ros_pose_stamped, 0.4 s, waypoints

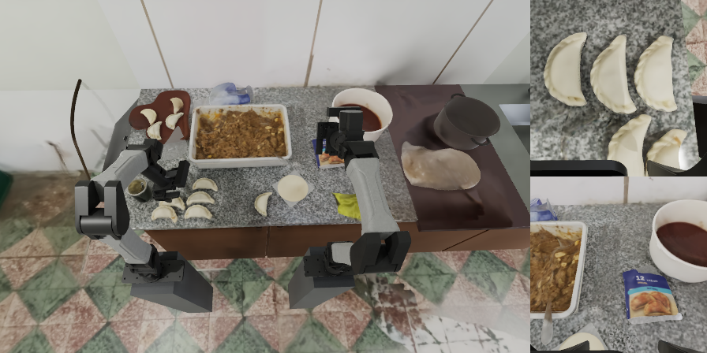R 339 -296 234, 75 3 -66, 2 -100 -2, 73. L 273 272 55, -5 -37 -93, -100 9 1, 64. Camera -199 -46 992, 49 -3 -87, -4 -100 2
right_pose: {position: {x: 0.3388, y: -0.2962, z: 0.2344}, orientation: {x: -0.910, y: -0.004, z: -0.413, w: 0.013}}
right_gripper: {position: 0.0732}
left_pose: {position: {x: 0.2729, y: 0.2720, z: 0.0548}, orientation: {x: 0.662, y: -0.725, z: 0.123, w: 0.144}}
left_gripper: {position: 0.0639}

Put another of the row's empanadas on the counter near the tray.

right_pose: {position: {x: 0.3388, y: -0.2962, z: 0.2344}, orientation: {x: -0.911, y: -0.004, z: -0.413, w: 0.013}}
left_pose: {position: {x: 0.2699, y: 0.2746, z: 0.0330}, orientation: {x: 0.658, y: -0.728, z: 0.123, w: 0.144}}
left_gripper: {position: 0.0637}
